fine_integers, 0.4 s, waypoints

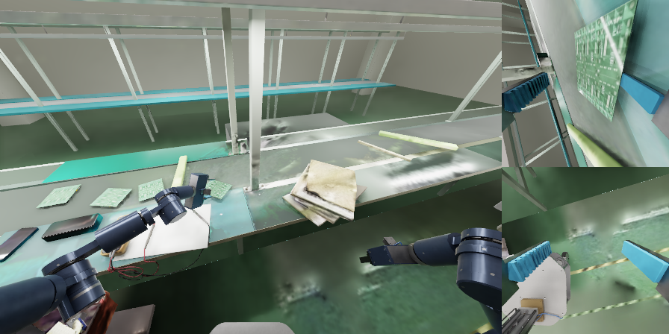R 386 -423 100, 31 1 -95, 1 -100 -1, 92. L 769 219 61, 74 -31 -60, -55 23 -80, 92. Base. Camera 149 1 675, 80 0 -61, 0 -100 0
38555,-42316,9998,-30923,-209,-4875,9170,76881,21888,6136,-13508,20311,-10215,9166,0,0,0

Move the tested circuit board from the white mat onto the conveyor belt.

38543,-42334,9999,-30943,-196,-4848,9169,76692,22024,7235,-12844,19252,-11397,5995,0,0,0
